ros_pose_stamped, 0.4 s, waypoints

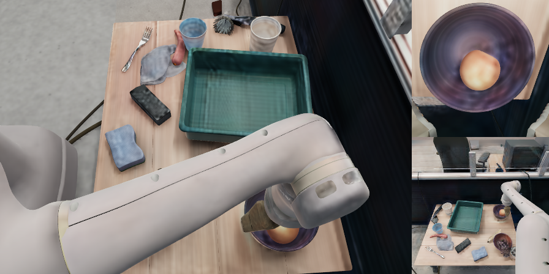R 756 -235 121, 13 -2 -99, 98 13 13, 153. Camera 591 -356 724, 3 45 -89, 100 -6 0
pose: {position: {x: 0.7563, y: -0.2346, z: 0.1210}, orientation: {x: 0.659, y: 0.749, z: 0.036, w: 0.054}}
gripper: {position: 0.1534}

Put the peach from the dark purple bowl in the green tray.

pose: {position: {x: 0.7589, y: -0.2351, z: 0.0913}, orientation: {x: 0.659, y: 0.749, z: 0.034, w: 0.053}}
gripper: {position: 0.0980}
